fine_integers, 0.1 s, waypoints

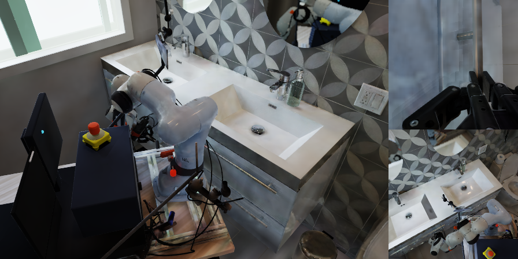R 588 95 -345, -2 -67 -74, -38 69 -61, 13. Camera -777 182 802, 76 -20 -62, -25 -97 0
58768,9532,-34495,5318,-27375,10504,1288

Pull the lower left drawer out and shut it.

59807,8344,-35294,5649,-27563,10350,3
